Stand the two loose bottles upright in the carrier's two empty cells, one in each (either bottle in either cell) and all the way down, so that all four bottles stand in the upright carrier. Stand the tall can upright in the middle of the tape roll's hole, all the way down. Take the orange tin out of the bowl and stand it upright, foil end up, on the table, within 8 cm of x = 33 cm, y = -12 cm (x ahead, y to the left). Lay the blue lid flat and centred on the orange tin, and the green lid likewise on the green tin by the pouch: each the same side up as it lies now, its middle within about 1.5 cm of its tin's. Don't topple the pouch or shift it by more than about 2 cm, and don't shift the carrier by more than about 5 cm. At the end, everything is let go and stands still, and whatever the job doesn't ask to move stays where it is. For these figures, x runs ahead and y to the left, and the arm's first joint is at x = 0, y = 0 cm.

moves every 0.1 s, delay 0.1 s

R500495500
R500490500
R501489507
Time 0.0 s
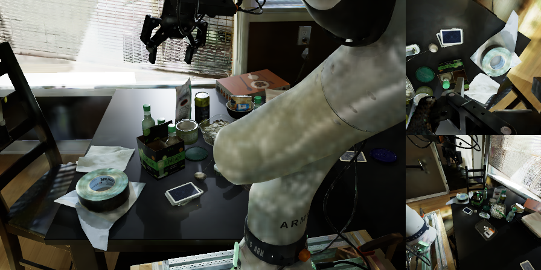C533 R480585453478597499415480451089e549515346

R503489514
R506500530500498499500
R510512546501496499500
R513527565502492497500
R514539578504489496500
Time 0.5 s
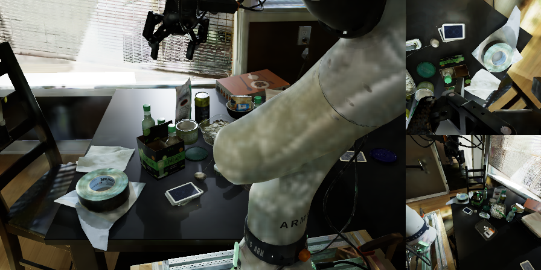C533 R482586461477597501417480448089e547513353

R514546585504488496500
R513549587503488496500
R512549588503488496500
R512548589503489496500
R512547590504489496500
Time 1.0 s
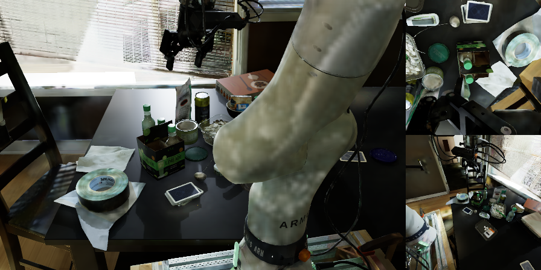C533 R486602485479598503423485438089e539507373

R511546591504489496500
R510545592504489497500
R509544592504489497500
R508544593504490498500
R507544594504490499500
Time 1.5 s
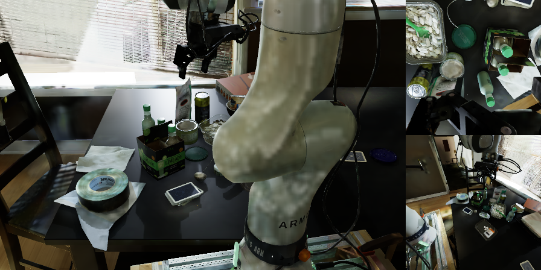C533 R492621517483598505431492428089e528512404

R506544595504490499500
R505544596504489499500
R505546595505488499500
R504548594506487499500
R502549585505490500500
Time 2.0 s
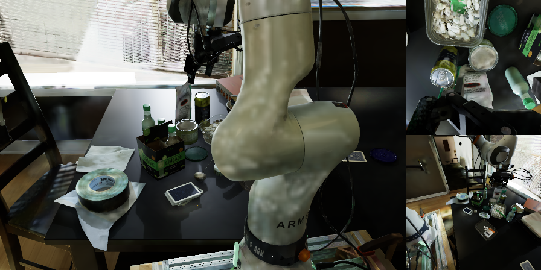C533 R496635543486599507440497420088e522524428

R500549578503494501500
R498546560502496502500
R496543545501497502500
R495532529501498503500
R494521520501499503500
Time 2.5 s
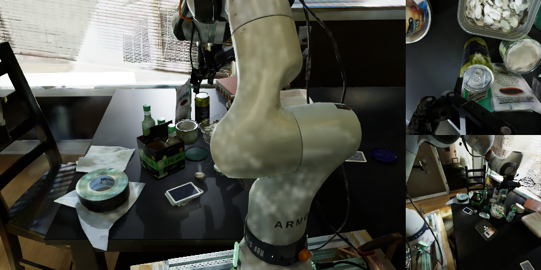C533 R498654562487599509445500417088e520543445

R494508515501499503500
R495500513502499503500
R496497511502499503500
R496496509502499503500
R497497508501499503500
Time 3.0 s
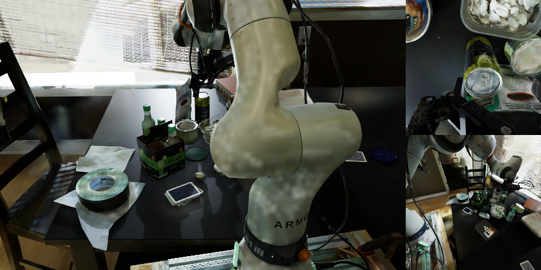C533 R497658565487599509445500416088e519548449

R497498508501499503500
R498499507
R499500505
R499501502
hold
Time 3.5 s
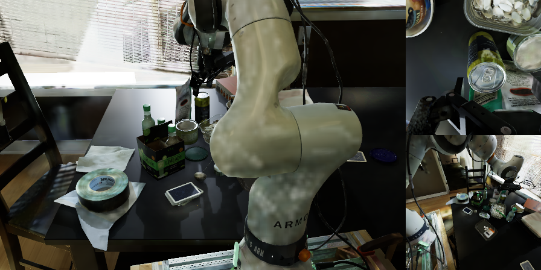C533 R497657567484598510446500416088e520549449

hold
hold
hold
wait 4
R501504504
R501509509
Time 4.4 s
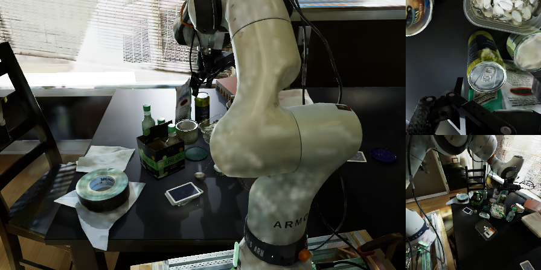C533 R496658567484598510446499416088e520550450

R501521514500500499488
R502532517501500499488
R502533515501500499490
R501530512
R501518511501500500460
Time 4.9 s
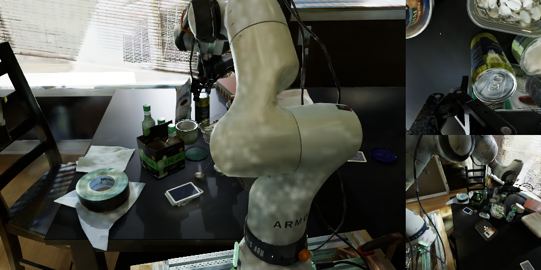C533 R497665569484598508446498416076e520555452

R500508510502500500460
R500502509502500500460
R500500507502500500460
R500500505502500500460
R500500505502500500460
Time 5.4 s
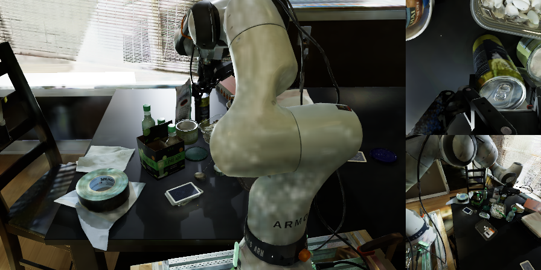C533 R497668570485598508446499416060e520559454

R500500505502500500460
R500500505
R500500504
R501500503
hold
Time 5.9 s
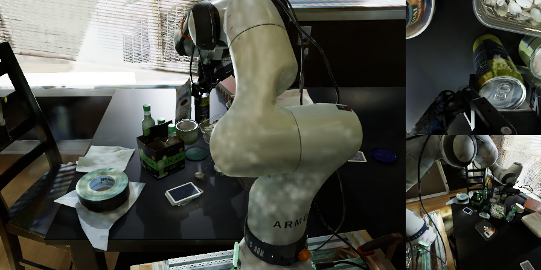C533 R496668571484598510446500416060e520559454

R501494500
R502487499
R503470496
R504453493
R503430483
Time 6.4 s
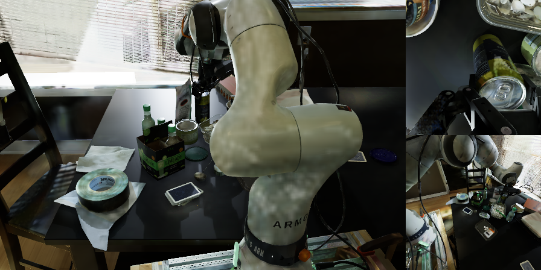C533 R497666572484598511446501416060e520558454

R502413471
R498407452497500499490
R494408437496501498490
R487419420495501498490
R483429408495502497490
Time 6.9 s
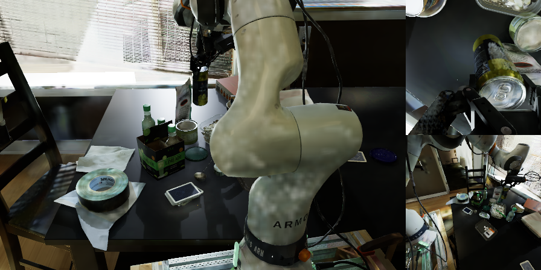C533 R494639569482597514447502415060e521543445

R479442399495502497490
R478451393495502497490
R476460391496502498490
R475466391497503498490
R471474393498503498490
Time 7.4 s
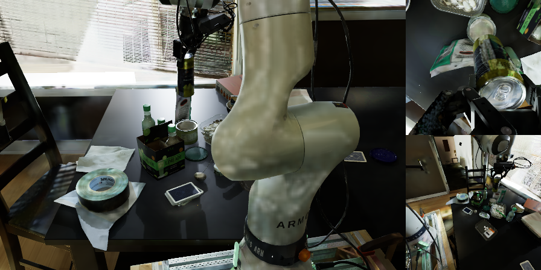C533 R482619543483598510448500415060e521522424

R467480395499503498490
R462488399500503498490
R460494403500503499490
R457502409500503499490
R456508415500503499490
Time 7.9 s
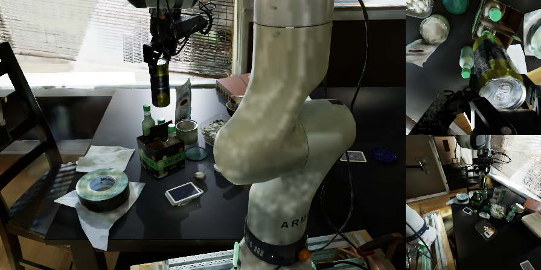C533 R463614512483598509448499414060e523511404

R454516422501503498490
R452521427501503498490
R451528432501503498490
R452533437501503498490
R455542443501503498490
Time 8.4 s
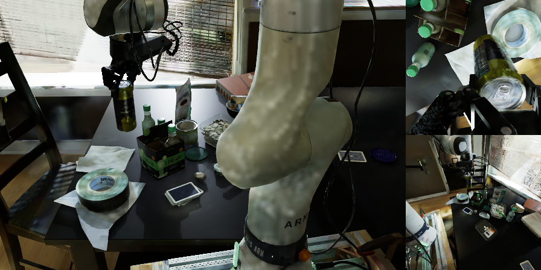C533 R440621486483598509448499414060e520510397

R457551449500503499490
R467560460500503499490
R476565470500503498490
R489561481500503498490
R497554489500503498490
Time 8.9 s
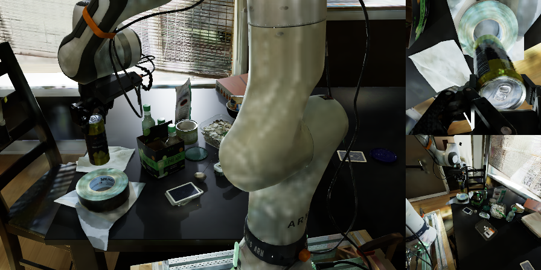C533 R422639470483598509448499414060e512513401

R503539494500503499490
R506525496501503499490
R507511497501503498490
R508502498501502498490
R508498498501502498490
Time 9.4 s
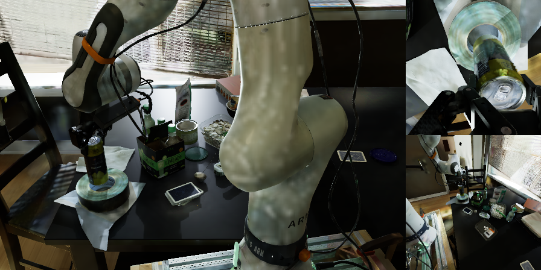C533 R420653468483598509447498415060e505518409

R508497498
R508497498
R508497498
R508497497
R507497496
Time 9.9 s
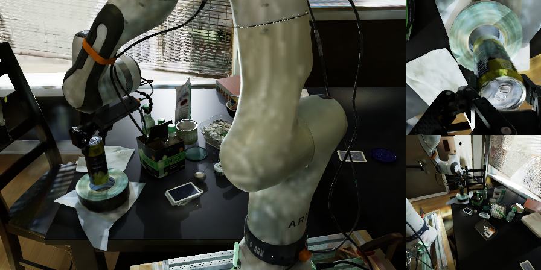C533 R421653469484598509447499415060e505518408

R506497496
R506497496
R506497497
R505498498
R503499498
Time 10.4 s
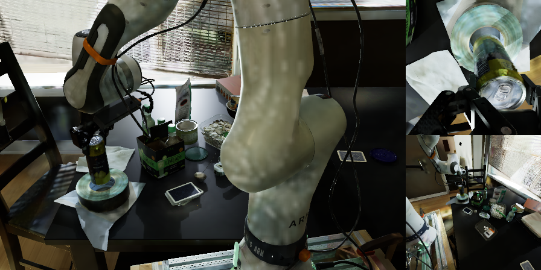C533 R422653468484598510446500416060e506517407

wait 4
R498501501
R498501501
R498501501
R498501501
R498501501
R498501501
R498501501
R498501501
R496505503
R494509505
R493518506
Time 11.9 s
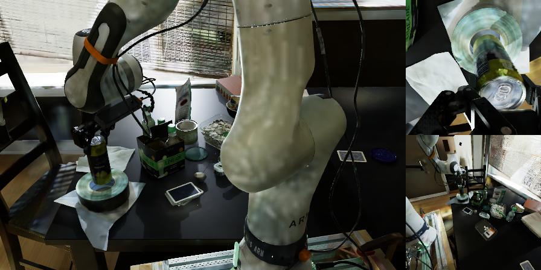C533 R423652468485598510446500416060e506517407

R493526507
R493531507
R493533507
R495530506
R496526504
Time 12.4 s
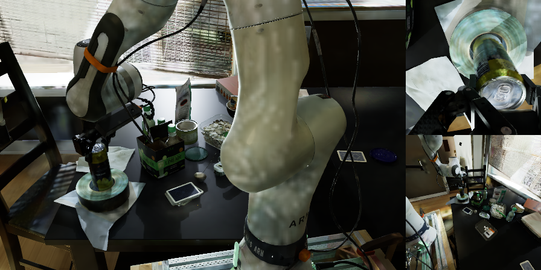C533 R422661468486599509446500416060e502521411

R497521503
R498516502
R497511503
R497506503
R497504504
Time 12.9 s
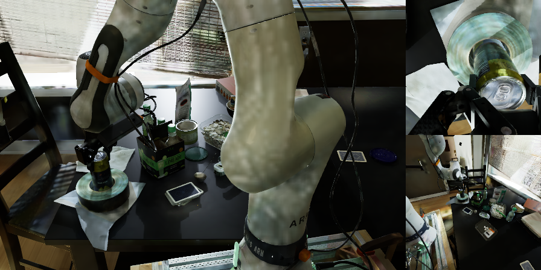C533 R423667468486599508446500416060e499523414

R497502504
R497502504
R497502504
R497503503
R498503502
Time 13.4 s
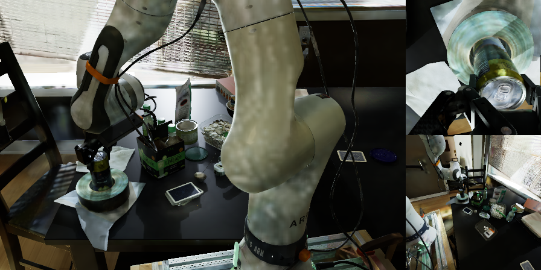C533 R422667469485598510446500416060e499524414

R499502501
hold
hold
hold
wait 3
R501500499500500500519
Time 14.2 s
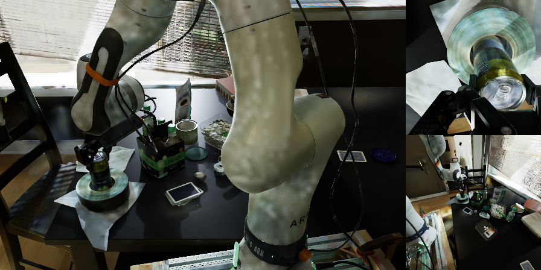C533 R422667469485598510446500416060e499524414

R501500499500500500519
R501500499500500500519
R501501499500500500513
R502501498
R503502498
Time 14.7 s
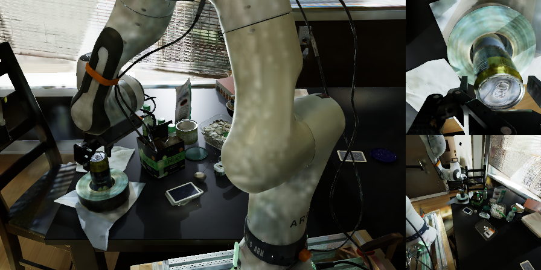C533 R421667469484598510446500416079e499524414

R503502498
R503502498
R503502498
R502501498
R502501499
hold
R500494500
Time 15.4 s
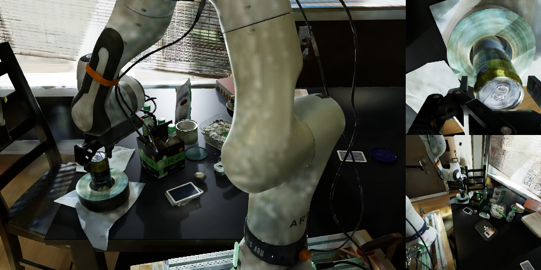C533 R422667469485598510446500416079e499523414

R500487500
R500473500
R501460500
R506447508
R511438515
R519438533496504497482
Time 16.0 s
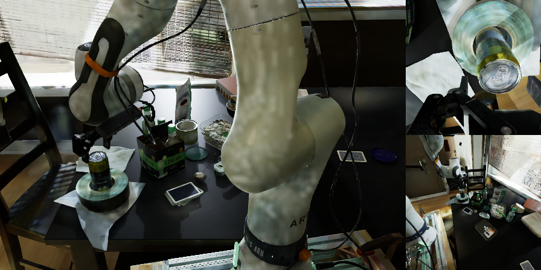C533 R422656472484598512445502416079e503520411

R524442549494507496482
R527454563493509495485
R527465571493509496494
R526478575492509496500
R524486577492508497500
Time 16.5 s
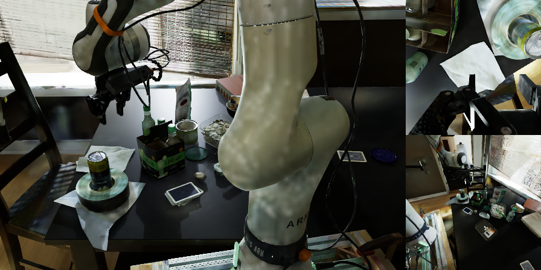C533 R433639492491599511436503423060e510517410

R521496579491508497500
R518503581491508497500
R516512582491509497500
R515518582490510497500
R510528572491508498500
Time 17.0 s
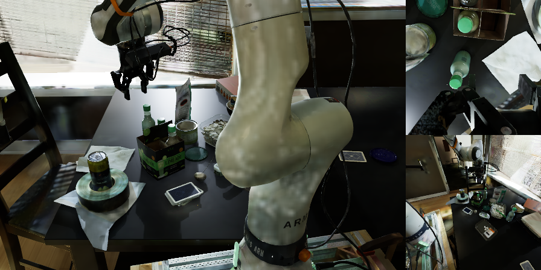C533 R447636520499600507426504433060e508524422

R506536563493505500500
R498542544494502501500
R494544527495500502500
R490534514495499503500
R489524508496498503500
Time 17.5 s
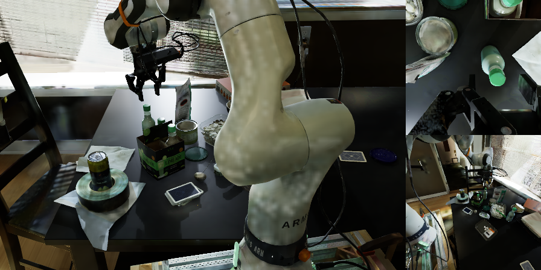C533 R453649538503600502421504439060e504539437

R489511506497498504500
R490504505498498504500
R490500504498498504500
R491500503498498504500
R491500502498498504500
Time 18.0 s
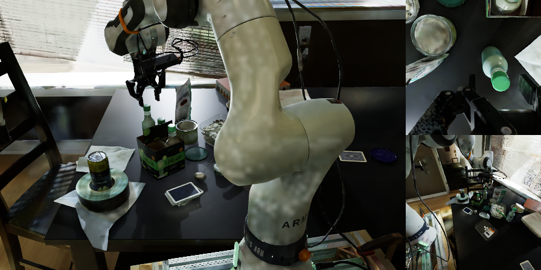C533 R452653539504600502421504439060e503543439

R491501502497498504500
R493501502498498503500
R496502501498499502500
R499502500
hold
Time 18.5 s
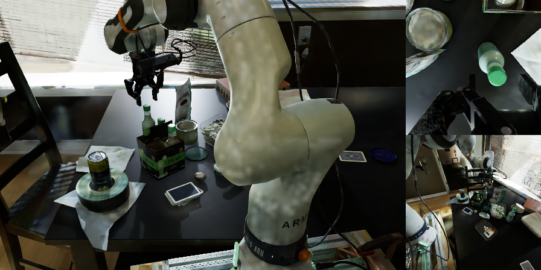C533 R450653540501600501422501438060e503544440

hold
R500498498
R499498498
R499499498
hold
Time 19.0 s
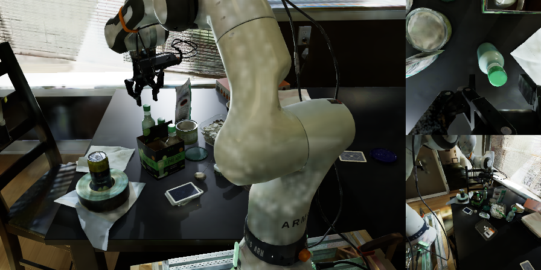C533 R450653540500600499422500438060e503545441

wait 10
R499504501
R498508504
R496517505500500500490
R494526507500500500490
R494527508500500500492
R494524510
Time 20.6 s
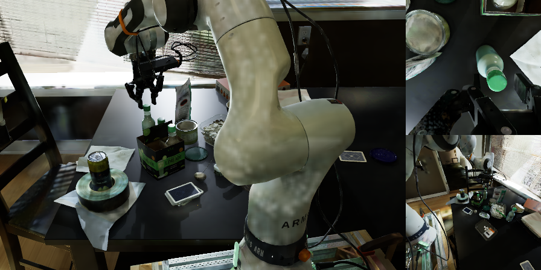C533 R450657539501600498422499438050e502546441

R493516511502500501460
R494509511503500501460
R494504511503500501460
R494502510503500501463
R495502509502500501472
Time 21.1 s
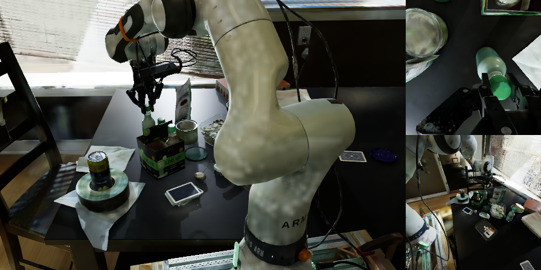C533 R450661539501600497422499438026e502549443

R495502509502500501475
R495502508502500501475
R496502507502500500475
R498502504
R499502502
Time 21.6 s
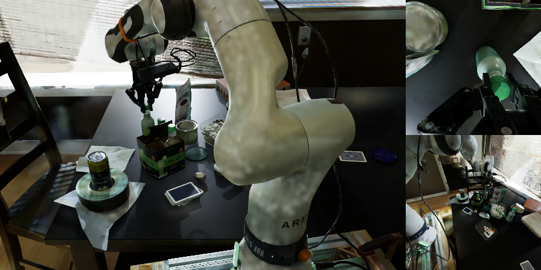C533 R448661541500600499422499438026e501550443

R500502501
hold
R500496500
R500489499
R500472495
R500455491
R501434476500500500490
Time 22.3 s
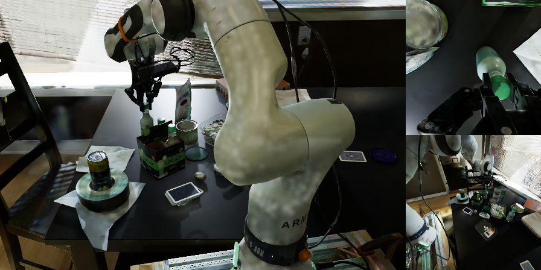C533 R447659542499600500422500438026e502548442

R502417461500500500490
R504409444
R507407431500501500490
R515413420
R523419414500500500490
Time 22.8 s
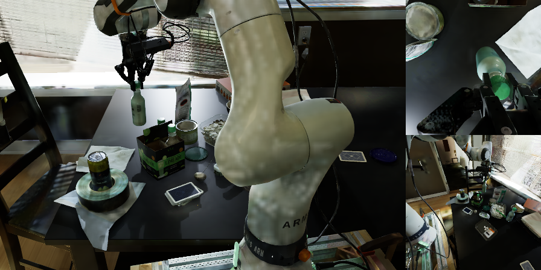C533 R443635535497600504422500438026e504535432

R536431408
R547441404500500500490
R559456403
R566468403501501501490
R566483411
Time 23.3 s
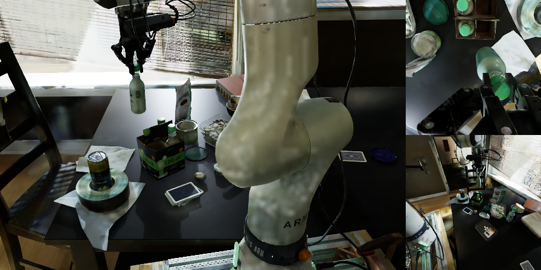C533 R450612511496600505422500437026e516515410

R564494419502501503490
R553509436502501503490
R542520450502500503490
R525534470
R511544487
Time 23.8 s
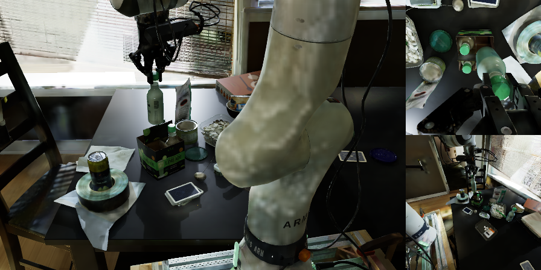C533 R466612491496600508421502439026e528508390

R502544499
R496541507
R496531507
R497521506
R499509503
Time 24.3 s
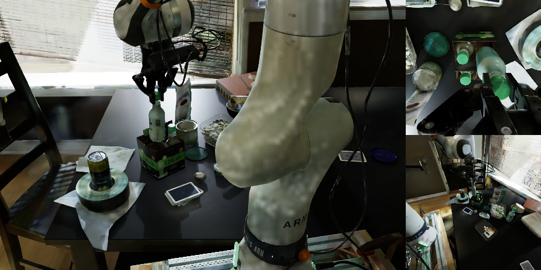C533 R465628492495599509421501439026e525509395

hold
R501496499
R502495498
R502495498
R502496497
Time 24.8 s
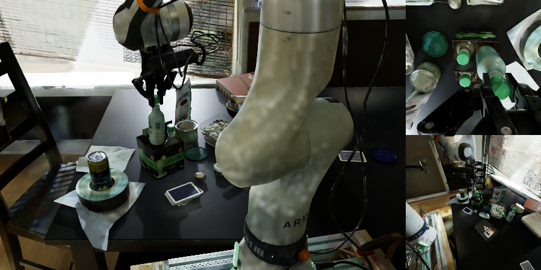C533 R464630493495600508421501438026e524509398

R503496497
R502496497
R502497496
R503498496
R503500496
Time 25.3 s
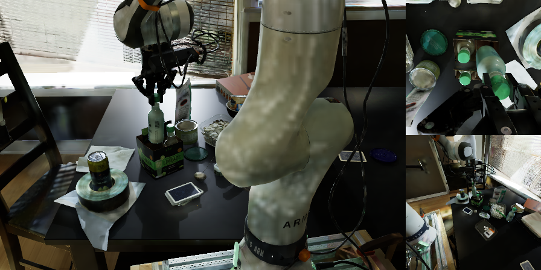C533 R464629493494599508422500438026e524509397

R503501496
R503502496
R502502496
R502502497
R501502498
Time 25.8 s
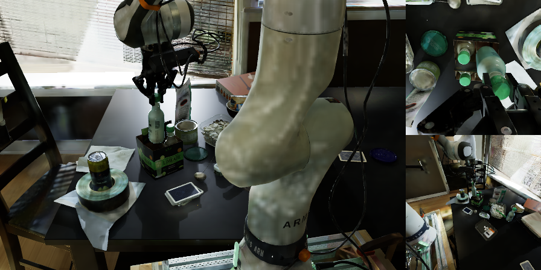C533 R465629492494599508422500438026e524509397

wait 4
R498501503
R496502505
R494503507
R494503507
R493506508
R492509509
R491511511
R490513512
R489514514
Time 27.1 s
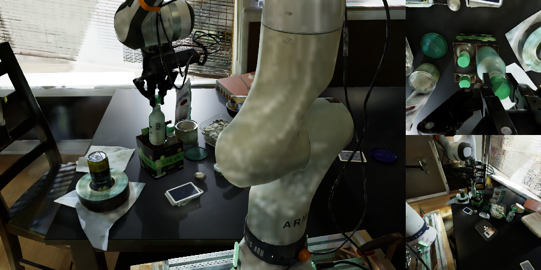C533 R465630492494600507422500438026e524509397

R489514515
R488515515
R488515515
R488513515
R489513514
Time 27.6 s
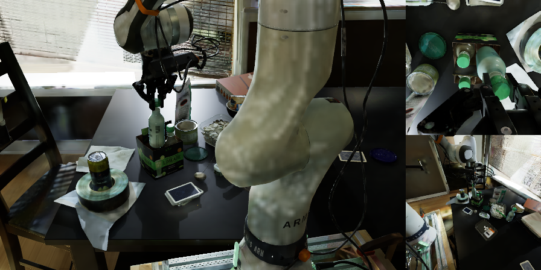C533 R464633493494600507422500438026e523510400

R489514512500500500490
R489515511
R489516511499500499490
R489516511
R488516510499500498490
